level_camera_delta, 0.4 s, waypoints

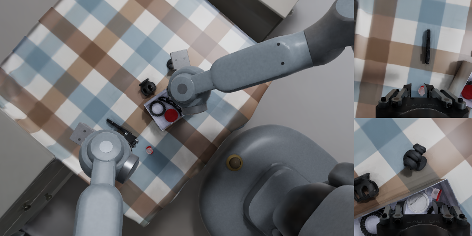R 13 935 146, -3 99 14, 98 1 20, 52. L -137 840 -39, -1 100 -1, 51 1 86, 25. Camera 952, 0 100 6, 100 0 0

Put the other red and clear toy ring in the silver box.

R502492498500499500501 L506509498501500499509
